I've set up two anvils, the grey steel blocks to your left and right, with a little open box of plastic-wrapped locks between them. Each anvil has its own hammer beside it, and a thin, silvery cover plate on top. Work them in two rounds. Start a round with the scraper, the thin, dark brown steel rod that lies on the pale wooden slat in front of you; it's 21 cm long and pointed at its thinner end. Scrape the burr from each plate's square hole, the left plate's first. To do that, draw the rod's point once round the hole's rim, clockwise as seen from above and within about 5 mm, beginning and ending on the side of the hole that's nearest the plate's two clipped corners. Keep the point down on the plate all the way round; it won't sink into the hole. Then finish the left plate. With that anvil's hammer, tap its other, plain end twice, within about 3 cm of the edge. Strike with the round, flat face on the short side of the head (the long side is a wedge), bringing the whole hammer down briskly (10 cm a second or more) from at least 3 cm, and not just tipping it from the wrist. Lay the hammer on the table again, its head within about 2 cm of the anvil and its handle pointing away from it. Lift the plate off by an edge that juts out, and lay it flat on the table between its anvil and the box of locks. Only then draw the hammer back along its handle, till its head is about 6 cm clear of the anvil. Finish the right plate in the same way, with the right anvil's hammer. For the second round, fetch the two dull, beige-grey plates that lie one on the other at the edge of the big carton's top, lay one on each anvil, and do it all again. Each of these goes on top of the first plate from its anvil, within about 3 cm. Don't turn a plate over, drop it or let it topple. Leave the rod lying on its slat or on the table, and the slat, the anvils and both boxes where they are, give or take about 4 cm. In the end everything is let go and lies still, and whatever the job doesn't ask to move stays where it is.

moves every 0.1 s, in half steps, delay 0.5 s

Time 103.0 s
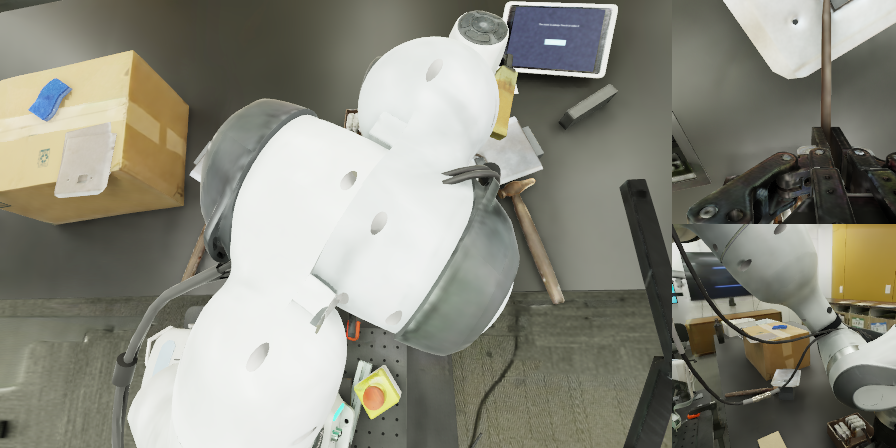C570 R521698358490599505471502404010e490561270

R502502499501504502491
R502500499
R502500499501506502491
R503502497
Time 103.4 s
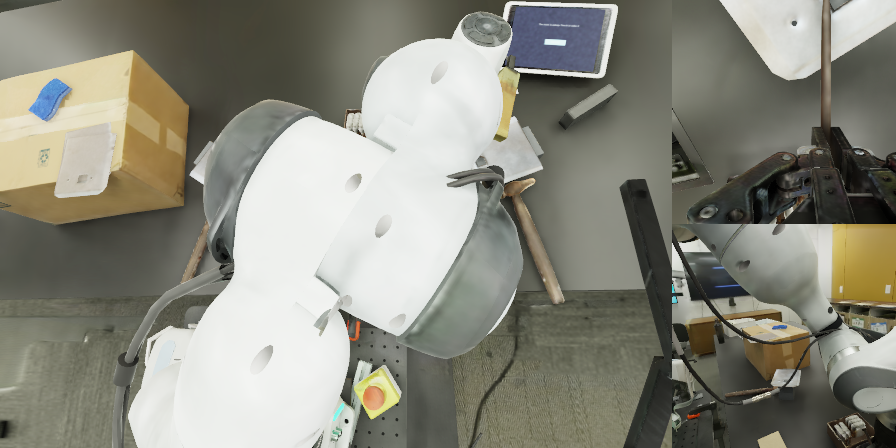C570 R522698358489599506470503405010e491561269

R502500499500504502491
R502500499500504502491
R502498500501504502491
R502496500
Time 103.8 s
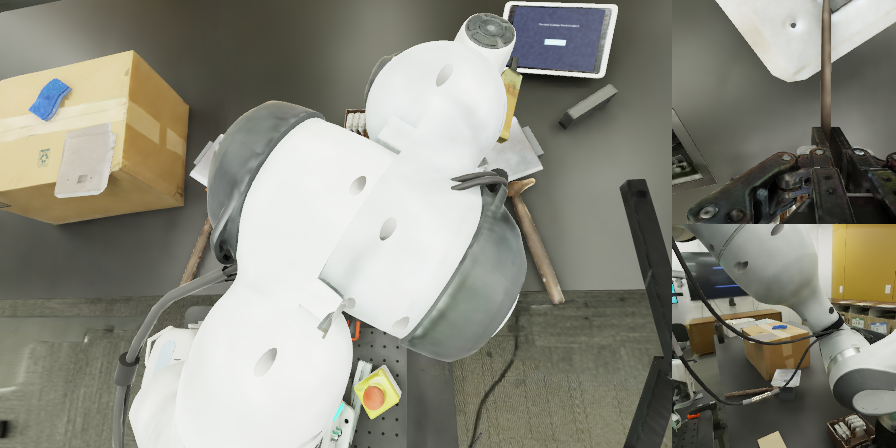C570 R522699358488599507468503405010e491561269

R502496500501504502491
hold
R500496500500504502491
R500496500
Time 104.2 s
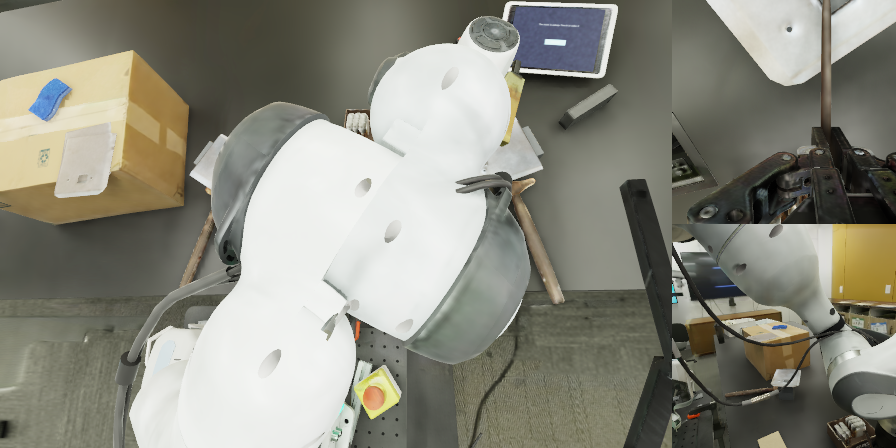C570 R523699357487599508466503406010e492561269

R500496500500504502491
R502496500501506502491
R502496499501506502491
hold
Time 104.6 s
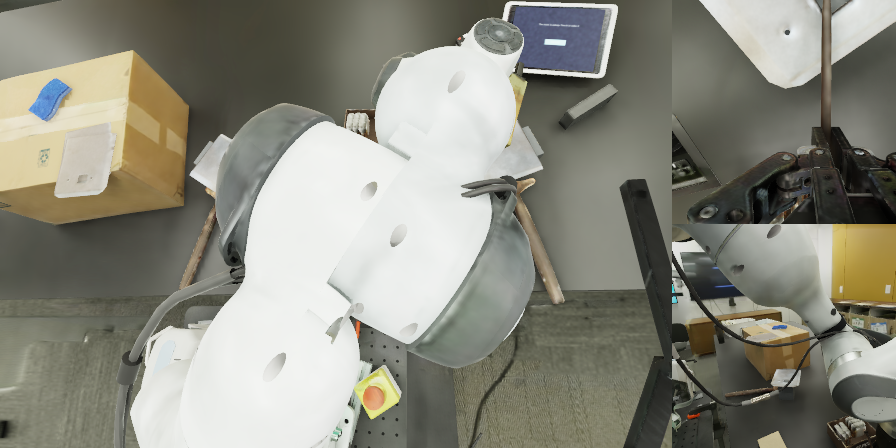C570 R523699357486599508465503407010e492561268

R500498500500504502491
R500498500500504502491
R498498501499504504491
R498500501499506504491
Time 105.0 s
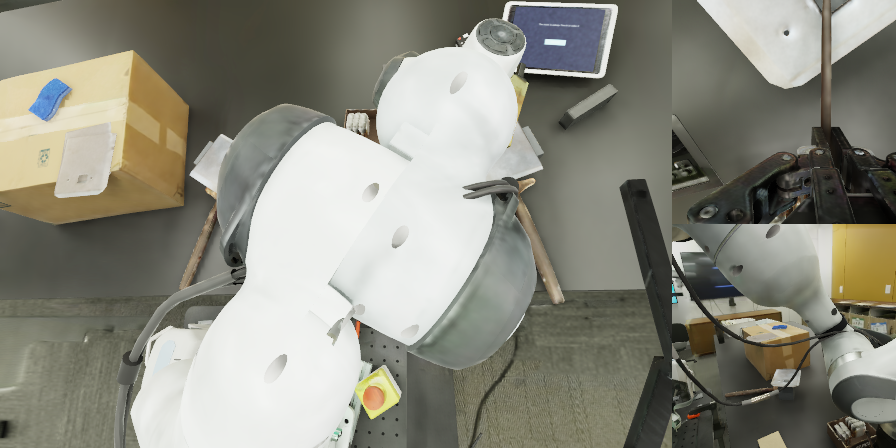C570 R523699357485598509463503407010e493561268

R496500501499506504491
R496500501
R496500501
R496500501499504504491
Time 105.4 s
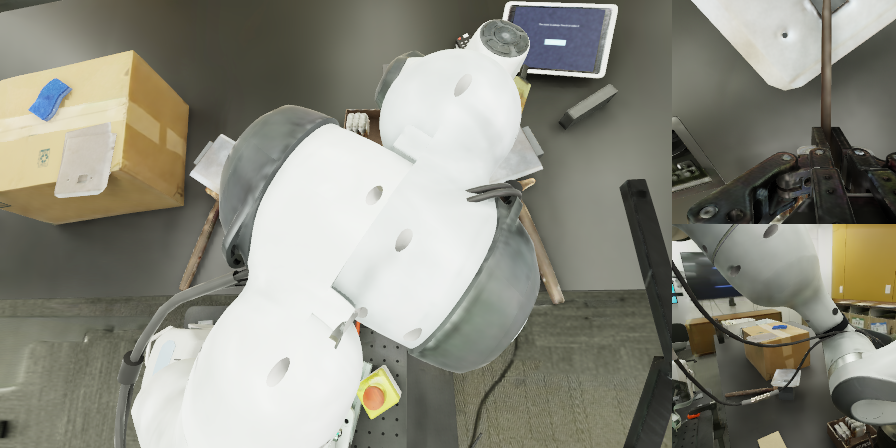C570 R523699357485598510461503408010e493561268

R493500502
R496500501
R496500501499504504491
R496500501
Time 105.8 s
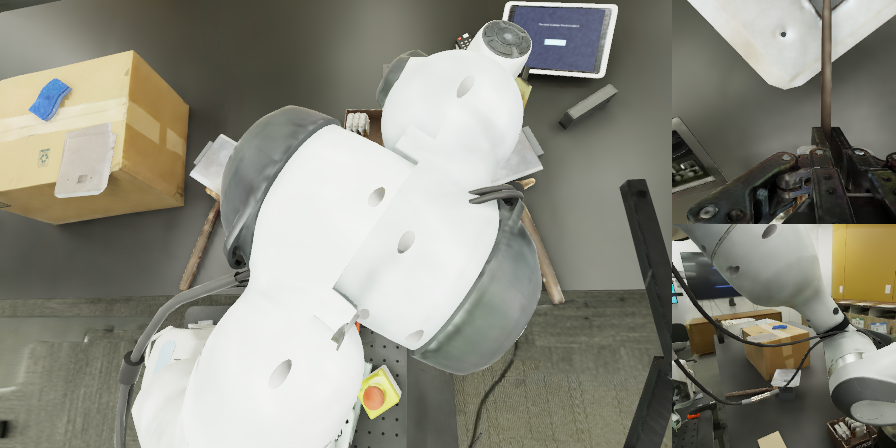C570 R523699357484598510459503409010e493561268

R496500501
R496502501499502504491
R496502501
R496502501499504504491
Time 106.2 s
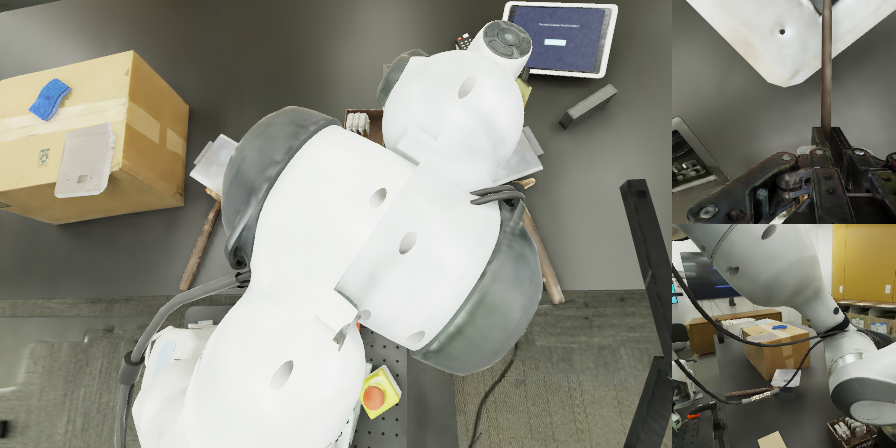C570 R523699358483598511457503410010e493561267

R496500501
R496502501
R496500501499502504491
R496500501
